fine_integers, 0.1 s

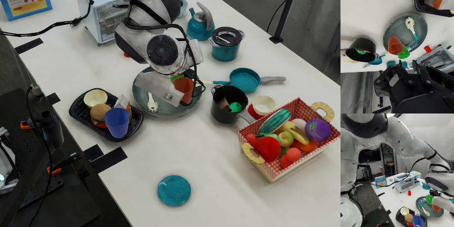R 597 -93 185, 44 46 -77, -47 85 23, 42. Camera 102 -756 982, 37 51 -78, 81 -58 0
59709,-9251,18526,-5348,24633,4985,4154

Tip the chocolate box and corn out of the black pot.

62017,-12563,17032,-5822,23679,5376,4176
